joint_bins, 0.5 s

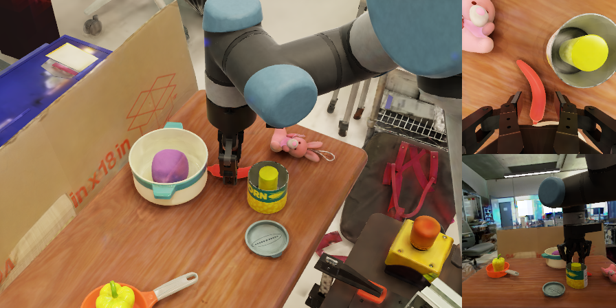R joints -211 -60 108 -138 -90 122, 563 -176 28, 0 0 -100, -45 89 0, 41. Camera 205 379 730, 38 -59 -72, -84 -54 0

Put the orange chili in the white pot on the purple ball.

128 128 129 127 128 128 0
